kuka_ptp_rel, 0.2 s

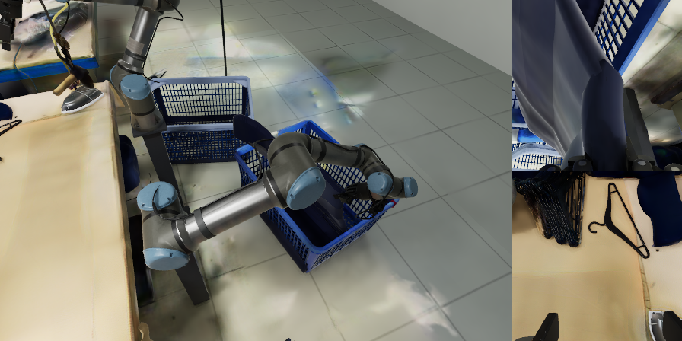R joints -73 -54 -111 -78 83 14, 375 -379 426, 49 0 -87, 2 -100 1, 88. L joints 86 -158 -48 -96 124 50, -711 353 -87, 41 -56 -72, 86 49 11, 25. Camera -88 878 911, -25 -60 -76, -93 37 2

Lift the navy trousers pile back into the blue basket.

R: GRIP(87.6)
L: PTP_REL {A1 2.38, A2 -4.13, A3 2.89, A4 10.56, A5 -5.25, A6 4.93}
L: GRIP(0.2)
